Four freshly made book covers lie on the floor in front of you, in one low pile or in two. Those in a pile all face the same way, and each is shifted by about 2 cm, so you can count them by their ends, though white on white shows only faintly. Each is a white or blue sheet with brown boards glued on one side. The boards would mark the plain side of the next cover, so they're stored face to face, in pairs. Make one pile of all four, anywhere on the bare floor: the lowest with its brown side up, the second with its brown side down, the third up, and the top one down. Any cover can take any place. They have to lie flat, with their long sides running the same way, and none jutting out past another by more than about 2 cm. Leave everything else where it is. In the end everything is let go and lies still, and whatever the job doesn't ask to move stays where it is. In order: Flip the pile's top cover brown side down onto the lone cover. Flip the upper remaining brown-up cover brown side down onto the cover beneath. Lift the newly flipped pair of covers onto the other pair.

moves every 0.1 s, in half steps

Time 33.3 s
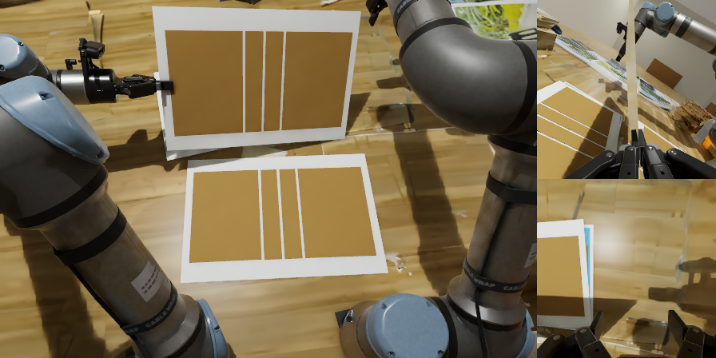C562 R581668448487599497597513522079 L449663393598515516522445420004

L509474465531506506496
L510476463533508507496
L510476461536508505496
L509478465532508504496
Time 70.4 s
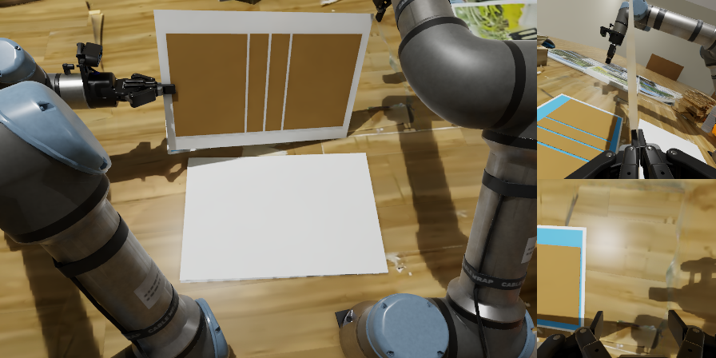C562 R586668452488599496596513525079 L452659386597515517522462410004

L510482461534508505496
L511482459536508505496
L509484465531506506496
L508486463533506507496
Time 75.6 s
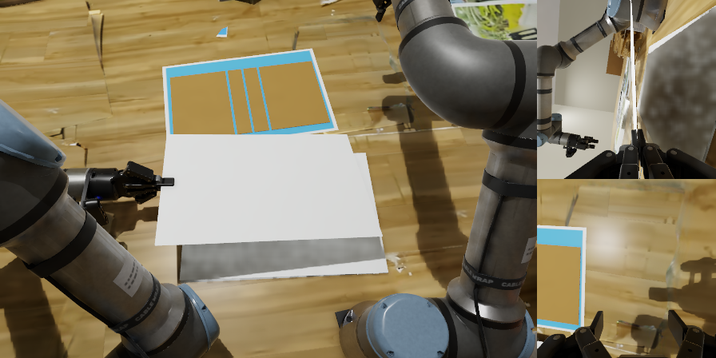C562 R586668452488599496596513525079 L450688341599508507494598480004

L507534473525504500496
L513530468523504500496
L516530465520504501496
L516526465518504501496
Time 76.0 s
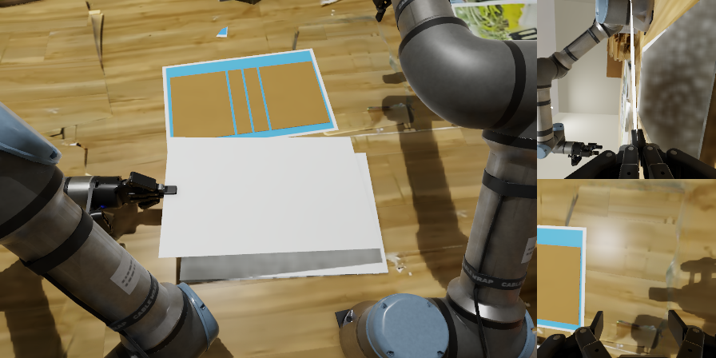C562 R586668452488599496596513525079 L451692338600507506494599490004

L516524463516504500496
L519522462516504500496
L518518463515502500496
L510514484510502501496
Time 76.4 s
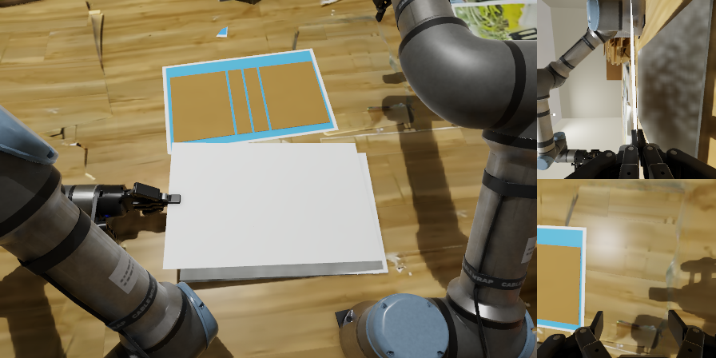C562 R586668452488599496596513525079 L453695334600507505493600497004

L505508505506500500496
L498504524
L494502538
L492502544
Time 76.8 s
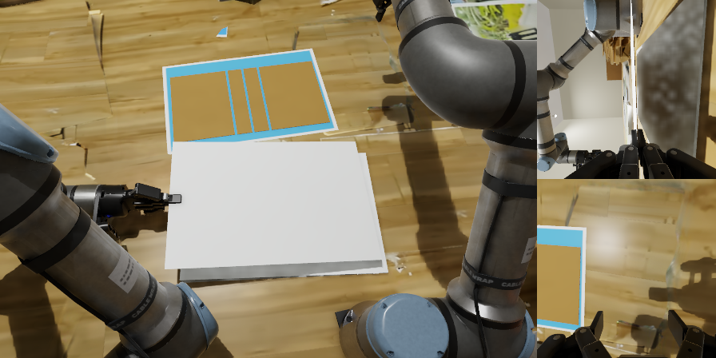C562 R586668452488599496596513525079 L454696335600507505493600500004

L491500547500498500496
L491500549
L493500542
L493500542
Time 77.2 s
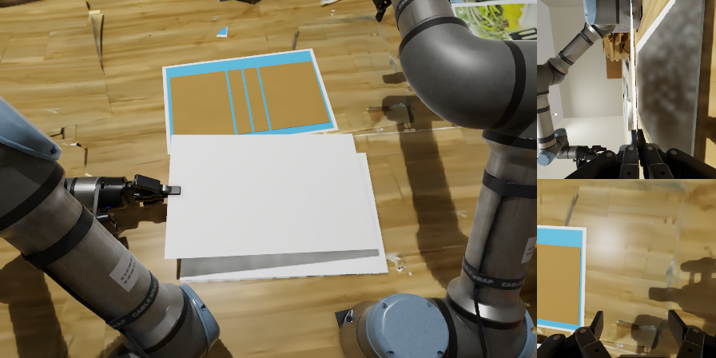C562 R586668452488599496596513525079 L452696340600507506493600500004

L493500542
L492500545500498500496
L491500547
L491500549
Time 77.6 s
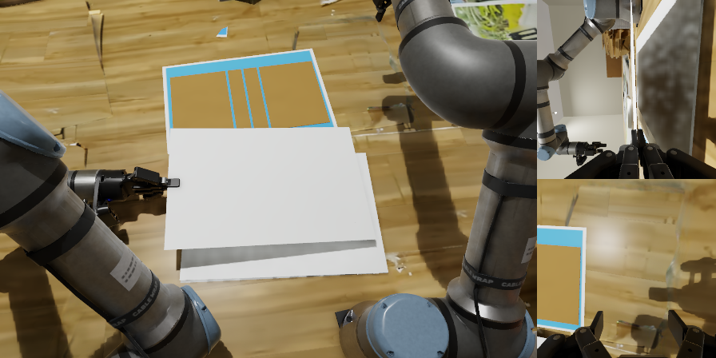C562 R586668452488599496596513525079 L452696345600507506494600499004

L491500549
L491500549500498500496
L493500542
L493500542
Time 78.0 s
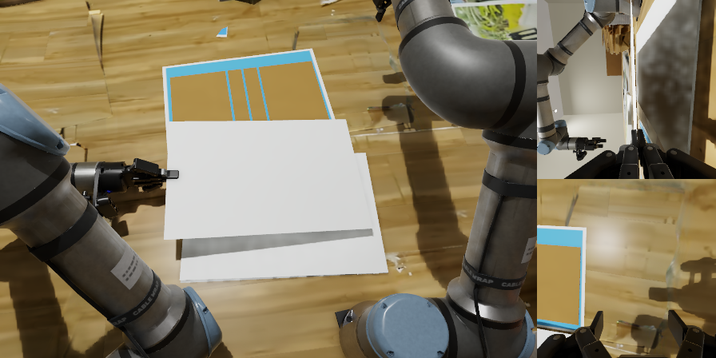C562 R586668452488599496596513525079 L450696351600506507494600499004

L492500544
L492500545499498502496
L491500547
L491500549
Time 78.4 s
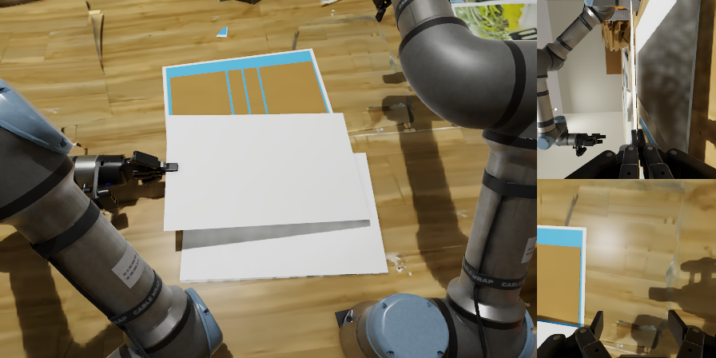C562 R586668452488599496596513525079 L449696356599507508493600499004

L491500549
L491500547500498500496
L493500542
L493500540
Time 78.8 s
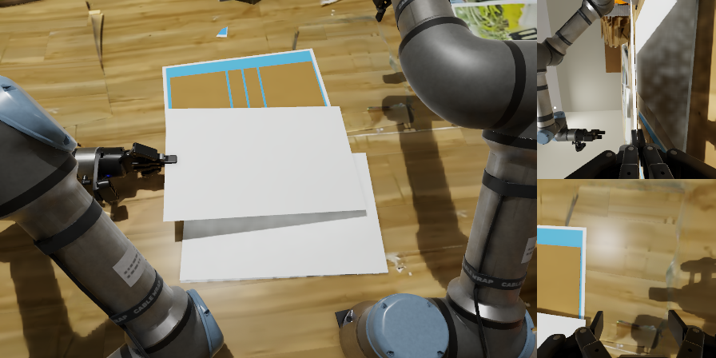C562 R586668452488599496596513525079 L448696362599507509493600499004

L495500536
L495500534
L496500532
L496498530500498500496
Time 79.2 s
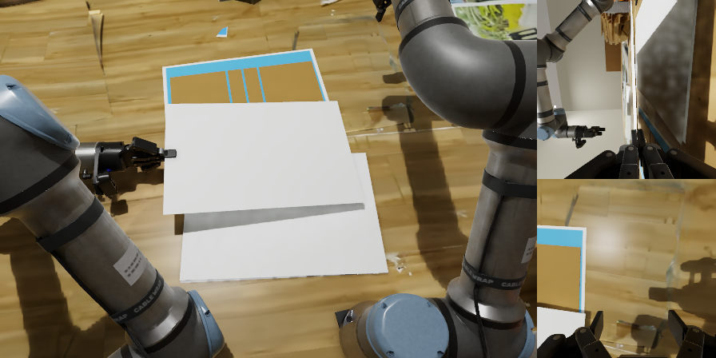C562 R586668452488599496596513525079 L447696366599507509493600499004

L497498528
L498498524
L496500522
L497500520
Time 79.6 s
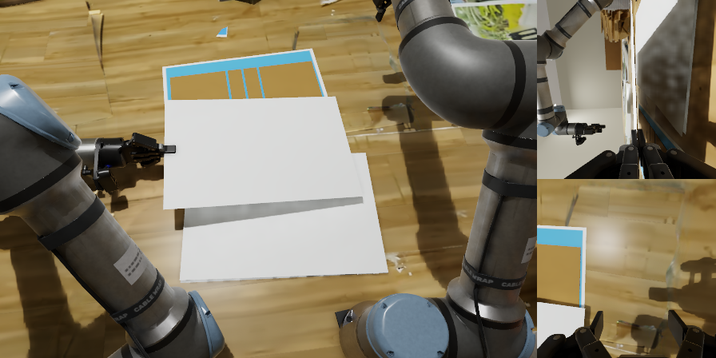C562 R586668452488599496596513525079 L446696369599507510493600499004

L497500518
L498500516
L498500514
L498500514
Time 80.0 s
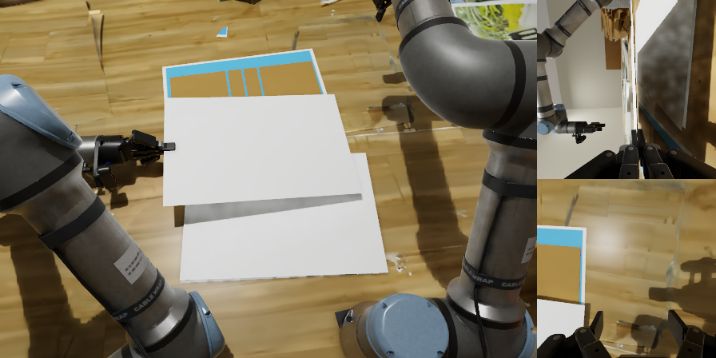C562 R586668452488599496596513525079 L446696371599507510493600499004

L501500513
L501500513
L501500511
L499500510
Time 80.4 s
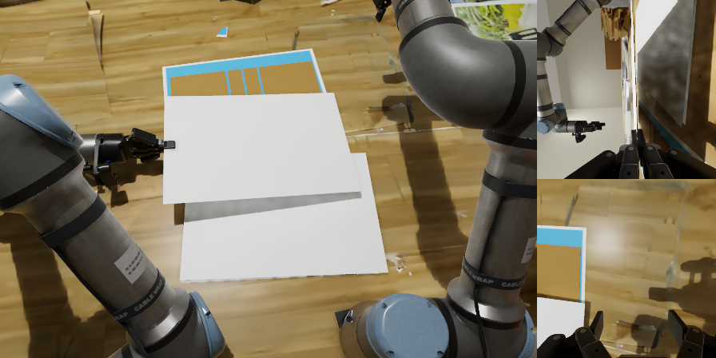C562 R586668452488599496596513525079 L446696372599507510493600499004

L500500508
L500500508
L500500508
L500500508
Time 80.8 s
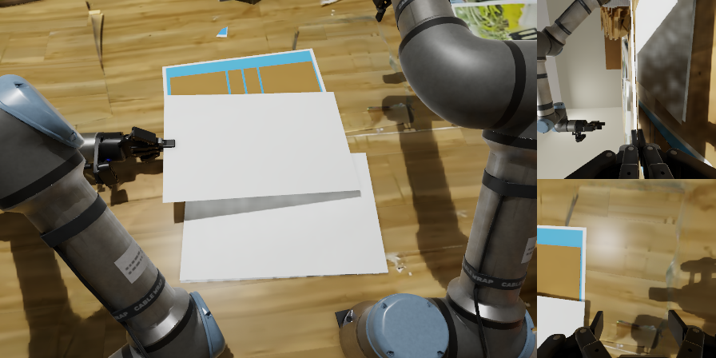C562 R586668452488599496596513525079 L445696373599507510493600499004

L499500510
L499500510
L499500510
L500500508500498500496
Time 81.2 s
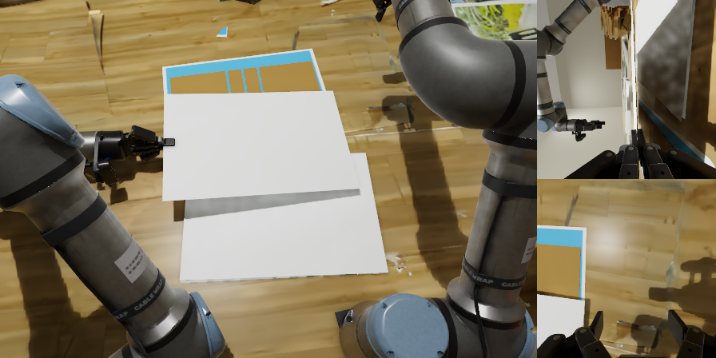C562 R586668452488599496596513525079 L445696374599507510493600499004

L501500504
hold
hold
hold
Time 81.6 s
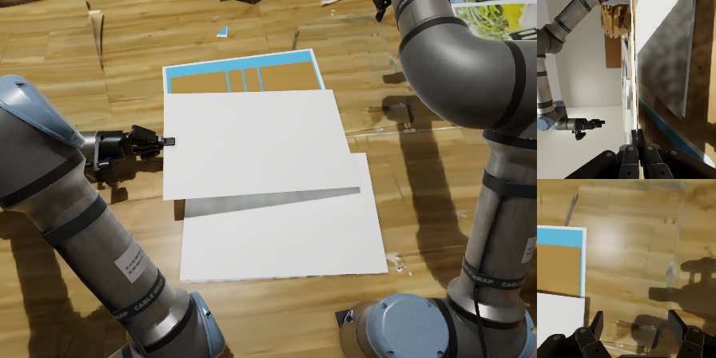C562 R586668452488599496596513525079 L445696375599507511493600499004

hold
L499498512
L496498524
L493498535
L492500544
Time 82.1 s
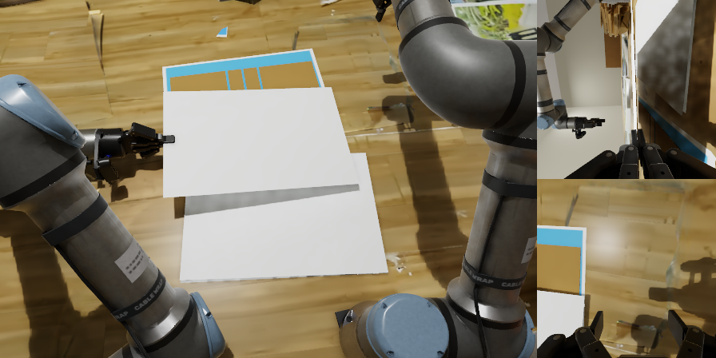C562 R586668452488599496596513525079 L445696377599507511493600499004

L491500547500498500496
L491502549
L491502549
L493502542
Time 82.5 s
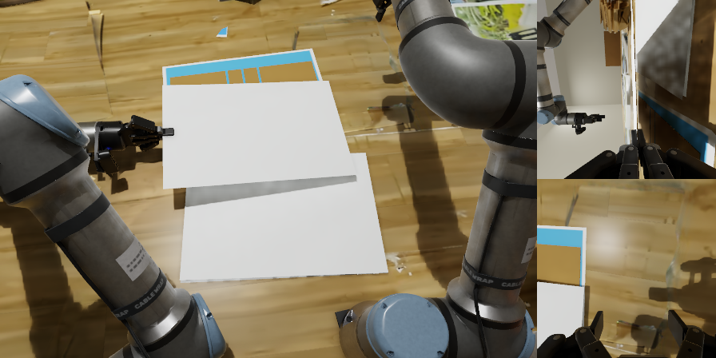C562 R586668452488599496596513525079 L444696382599507512493600499004

L493502542
L493502542
L490502545500498500496
L489502547
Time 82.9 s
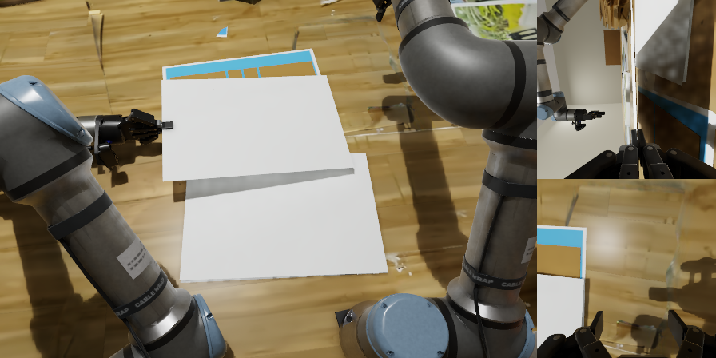C562 R586668452488599496596513525079 L443696387599507513493600499004

L489502549
L491502549
L491502549
L493502542500498500496
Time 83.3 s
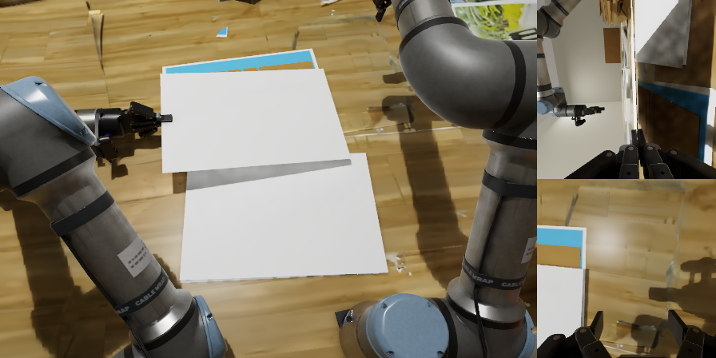C562 R586668452488599496596513525079 L441696393599507513493600499004

L493502542
L493502542
L492502545
L491502547500498500496
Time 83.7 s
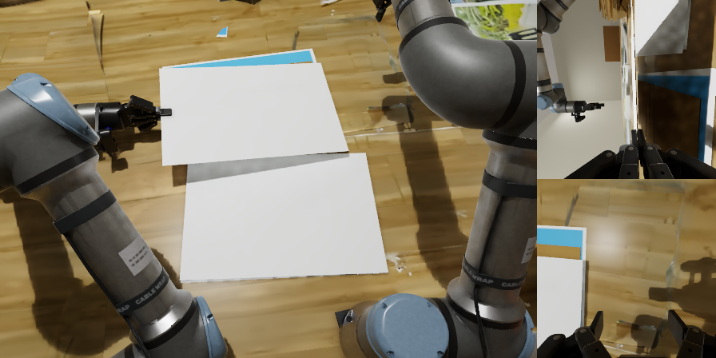C562 R586668452488599496596513525079 L440696398599507514493600499004

L491502549
L491502549
L491502547
L491502541498498499496
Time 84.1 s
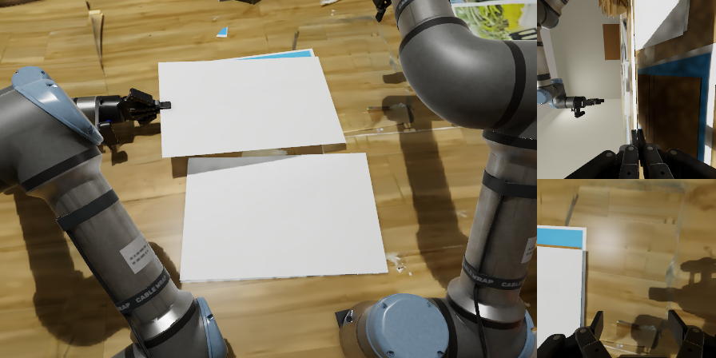C562 R586668452488599496596513525079 L439696403599507515493600499004

L492502537
L493502535
L495502534
L496502532
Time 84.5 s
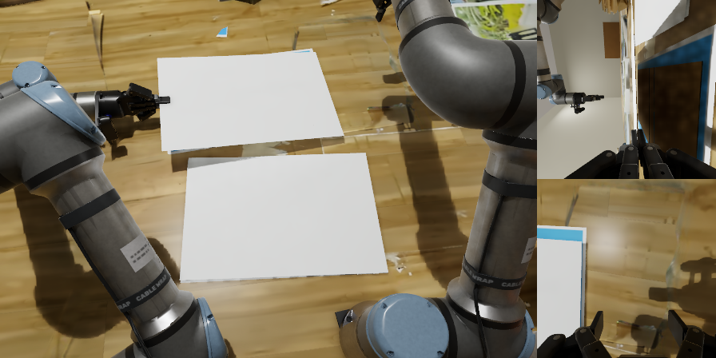C562 R586668452488599496596513525079 L438696408598507516493600499004

L496502530501498498496
L495502526
L496502524
L496502522
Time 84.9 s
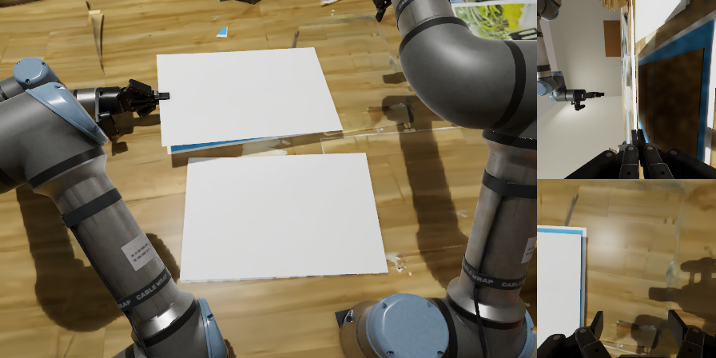C562 R586668452488599496596513525079 L437695412598507517493600499004

L497502520
L497502518
L498502516
L498504514
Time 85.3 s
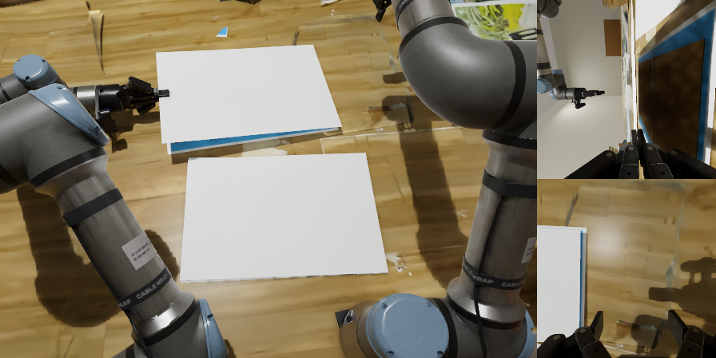C562 R586668452488599496596513525079 L437695414598507517493600499004

L499504512
L499504510
L499502510
L499502510
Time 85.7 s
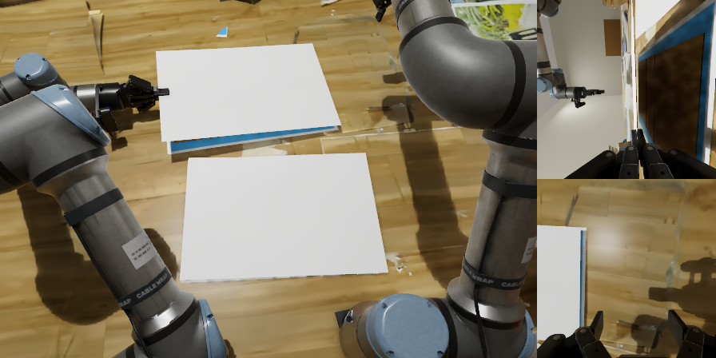C562 R586668452488599496596513525079 L437696415598507517493600499004

L499502510
L500502508
L500502508
L500502508
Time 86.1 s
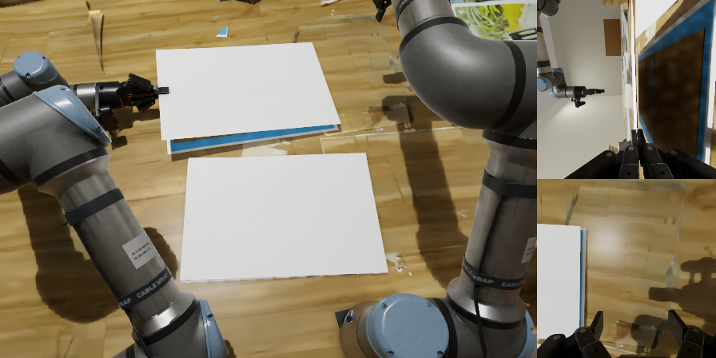C562 R586668452488599496596513525079 L436695416598507517493600499004

L500502508
L500504508
L500504508
L500504508
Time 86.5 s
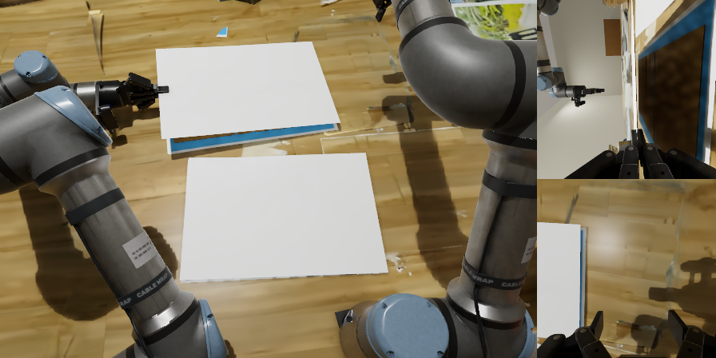C562 R586668452488599496596513525079 L436696417598507517493600499004

L500502506
L501502504
hold
hold
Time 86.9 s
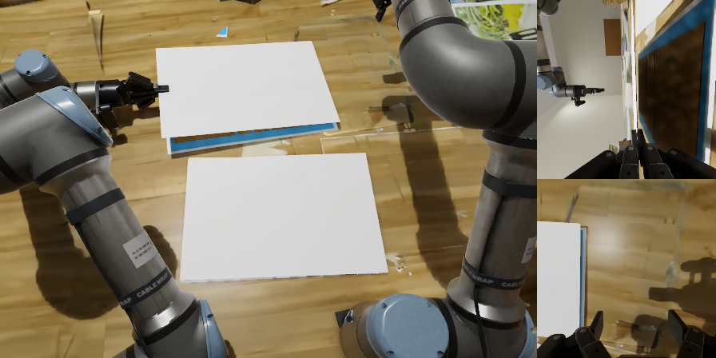C562 R586668452488599496596513525079 L436695418598507517493600499004

hold
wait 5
L500500506499502504496
L500500515498506506496
L504500516499506512496
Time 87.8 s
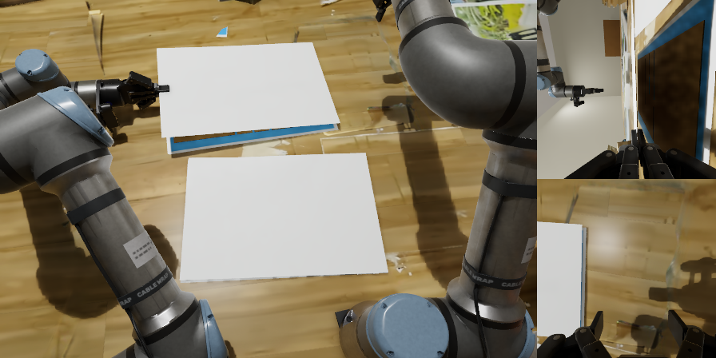C562 R586668452488599496596513525079 L436696418598508516493600498004

L505502514498504516496
L506502508498502514521
L505498505499500510521
L504496501500500506521
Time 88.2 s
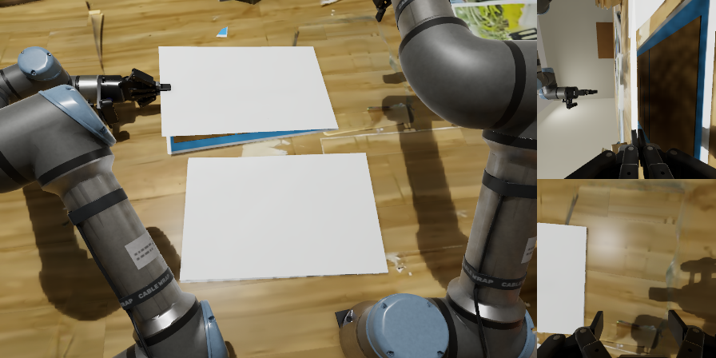C562 R586668452488599496596513525079 L437697420598513514487599498009

L502496501501500502521
L500496500499500502511
hold
hold
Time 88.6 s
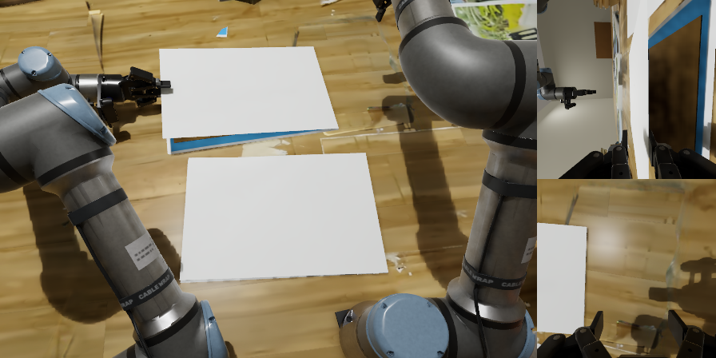C562 R586668452488599496596513525079 L437696420598514514486599498025

hold
hold
hold
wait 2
L500500500502500499525
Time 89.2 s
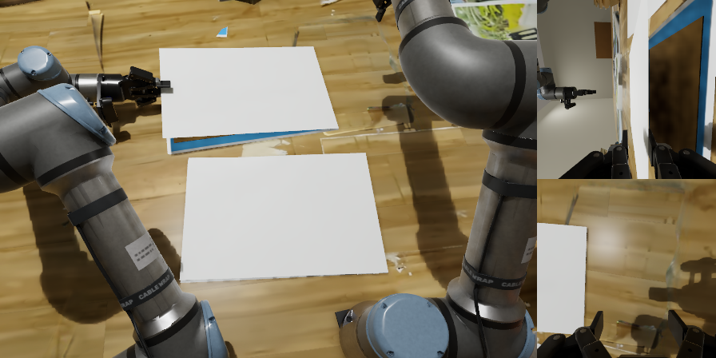C562 R586668452488599496596513525079 L437696420598514514486599497025

L500502500502500499525
L500502500500500500525
L500504500500500500525
L500504500500500500514
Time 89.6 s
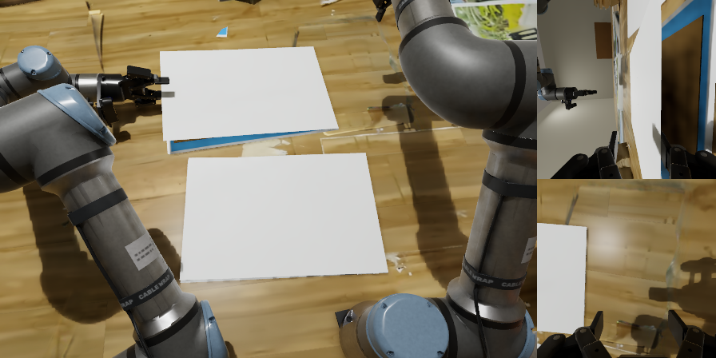C562 R586668452488599496596513525079 L437696420598514514486599498050

hold
hold
hold
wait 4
L504508501498500516500
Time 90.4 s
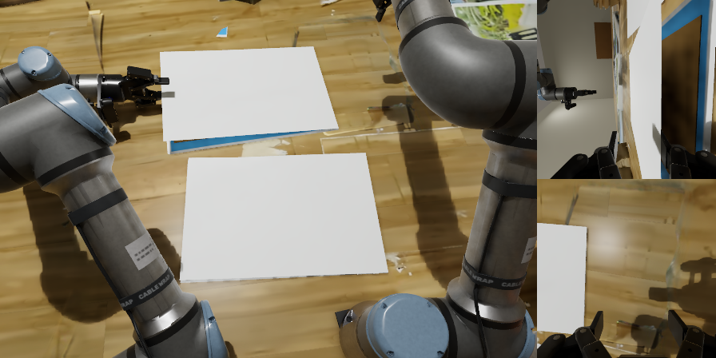C562 R586668452488599496596513525079 L437696420598514514486599498050

L508518502496500532500
L508526502491500547500
L510530503491500558500
L506536502491500564500
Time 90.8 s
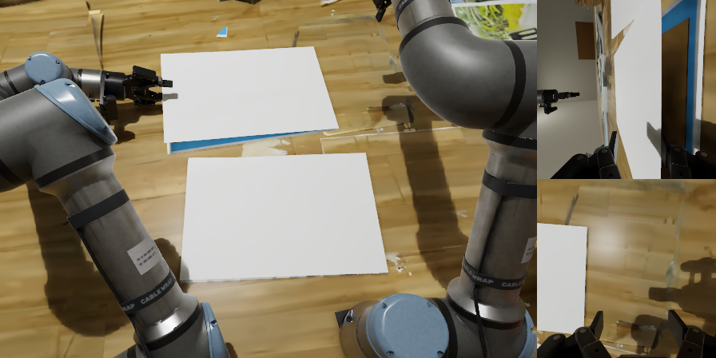C562 R586668452488599496596513525079 L438699420595527513473596496050

L503538503490498568500
L491534502491498564500
L479530501493498558500
L469520498495498542500
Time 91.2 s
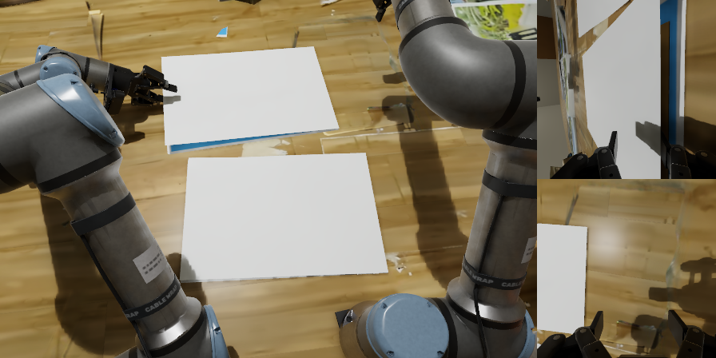C562 R586668452488599496596513525079 L437705420583554511446584492050

L464510496497498528500
L460502495500500516500
L460496495500500508500
L458492495
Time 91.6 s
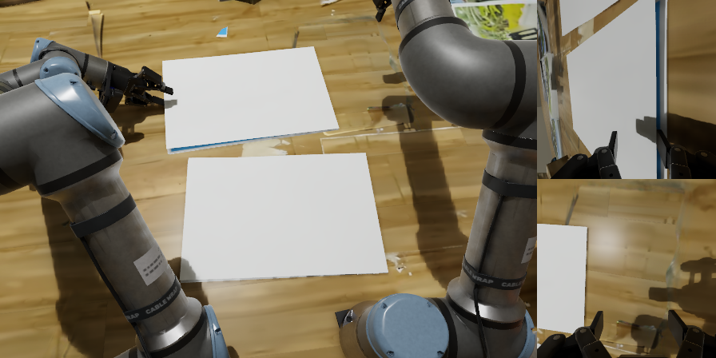C562 R586668452488599496596513525079 L434706419578561511439579491050

L461490498
L466474497498500514515
L469458498497500526515
L476442498495500542530
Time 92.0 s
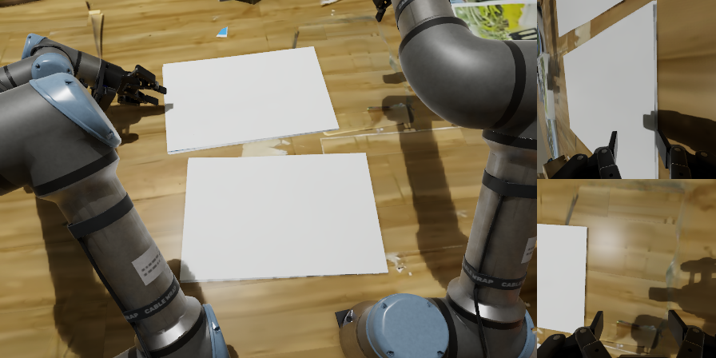C562 R586668452488599496596513525079 L430705418576564510437577491050

L484430500494500554530
L491444502494500546520
L496460501496498532515
L498474501497498520505
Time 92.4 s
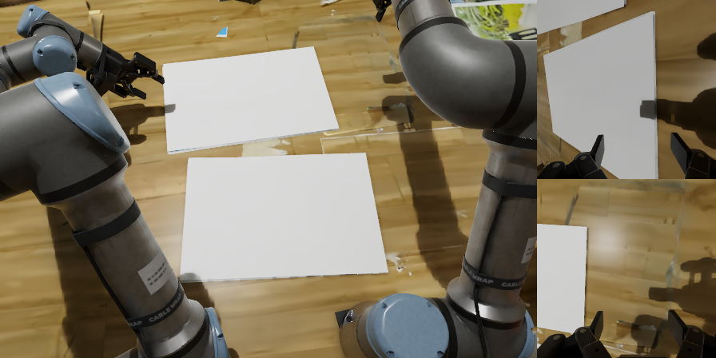C562 R586668452488599496596513525079 L428698418563577508423563489080

L498484501499498510500
L500490500
L500494500
L500496500
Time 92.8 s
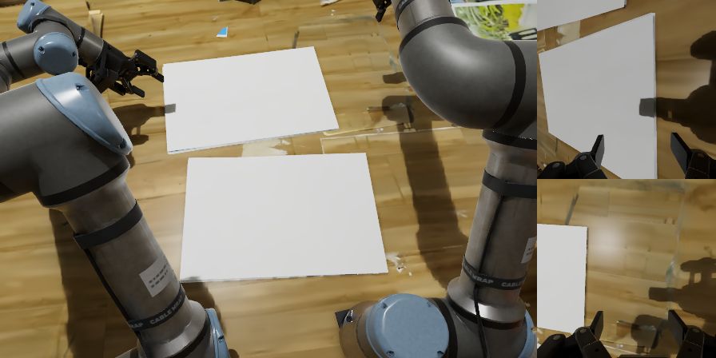C562 R586668452488599496596513525079 L427696418559580509421560488080

hold
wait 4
L507512498497502505500
L522536494492504521500
L538566490486504544500
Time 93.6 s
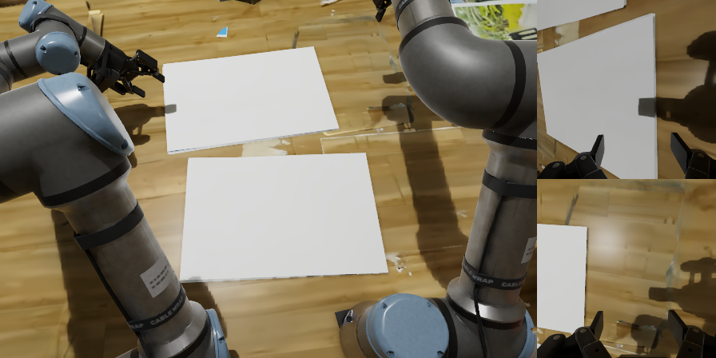C562 R586668452488599496596513525079 L428696418558581508420559488080

L550588491482502566500
L553594494485496581500
L549582501490492584500
L538560504495492571500
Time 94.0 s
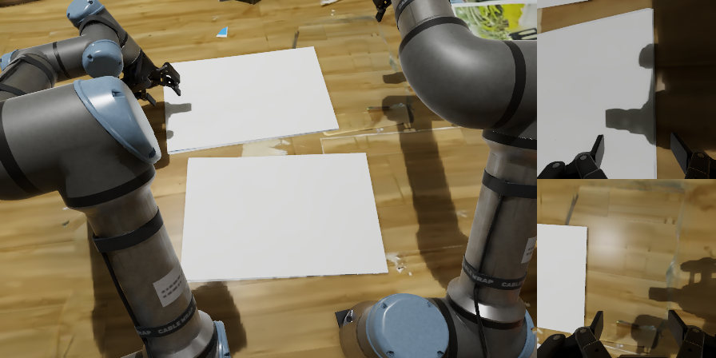C562 R586668452488599496596513525079 L435708417530595501406530485080

L525534507501492550500
L515516506502494532500
L507508504502496517500
L503502503502498509500
